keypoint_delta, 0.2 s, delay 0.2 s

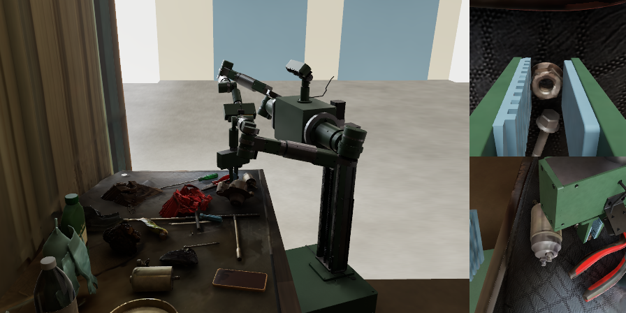R 39 588 1979, 14 59 -80, -99 0 -17, 66. L -5 790 1837, 0 100 1, 83 0 56, 15. Camera 818, 0 34 94, 100 0 0

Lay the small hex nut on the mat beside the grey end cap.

R500500500500500500500500500 L499512501514499506490500490
